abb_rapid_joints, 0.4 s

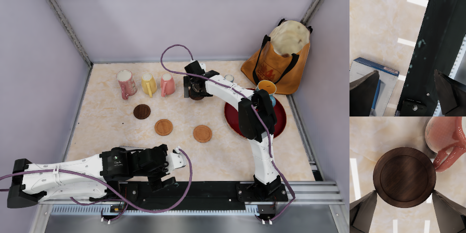R joints 32 126 103 -36 18 25, 462 -64 62, 56 -1 -83, 1 -100 2, 85. L joints -77 52 41 -42 -2 -1, 60 85 122, 16 -58 -80, -96 -27 -1, 86. Camera -107 17 855, 49 4 -87, 1 -100 -4
T_ROB_R: MoveAbsJ [31.9,126.2,102.8,-36.0,18.1,24.9], vmax, fine, tool0;
T_ROB_R: g_MoveTo 85.0;
T_ROB_L: MoveAbsJ [-77.3,52.2,40.7,-41.7,-2.2,-1.3], vmax, fine, tool0;
T_ROB_L: g_MoveTo 86.0;

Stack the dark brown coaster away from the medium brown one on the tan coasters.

T_ROB_R: MoveAbsJ [28.6,107.2,92.5,-40.0,17.6,22.5], vmax, fine, tool0;
T_ROB_R: g_MoveTo 44.1;
T_ROB_L: g_MoveTo 87.1;
